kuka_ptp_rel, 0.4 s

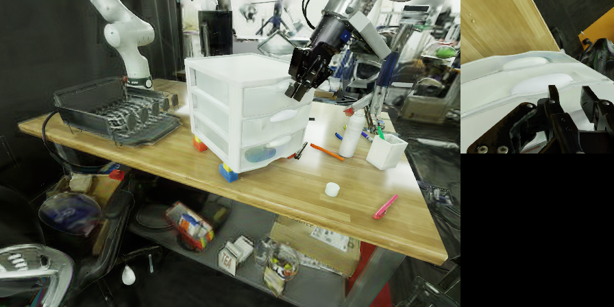R joints -19 11 27 -123 30 139 -20, 585 142 270, 10 43 -90, -10 90 42, 26. Camera 177 527 438, 75 -39 -54, -45 -89 2

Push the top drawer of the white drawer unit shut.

GRIP(24.9)
